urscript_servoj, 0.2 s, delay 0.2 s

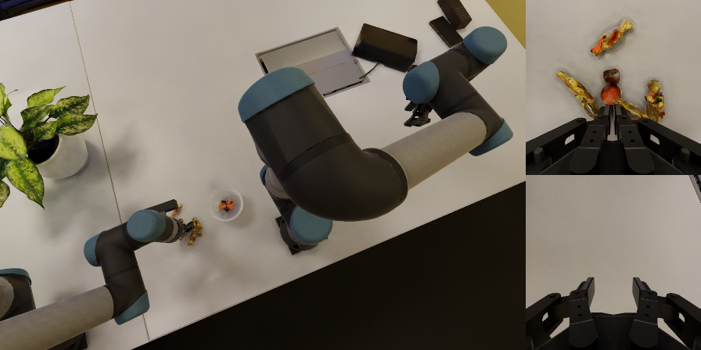R joints -356 -94 114 -110 -90 -140, 177 -843 221, 0 -1 -100, 83 -56 0, 46. L joints -176 -73 127 -144 -90 -85, 147 -34 22, 0 -1 -100, -6 -100 1, 5. Camera -19 -266 941, 26 -11 -96, -39 -92 0
servoj([-6.2072, -1.6465, 1.9873, -1.9160, -1.5735, -2.4455]) # right
rq_move(118) # right
servoj([-3.0746, -1.2820, 2.2106, -2.5093, -1.5728, -1.4809]) # left
rq_move(240) # left

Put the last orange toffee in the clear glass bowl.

servoj([-3.0309, -1.2647, 2.1853, -2.4966, -1.5735, -1.4388]) # left
rq_move(239) # left
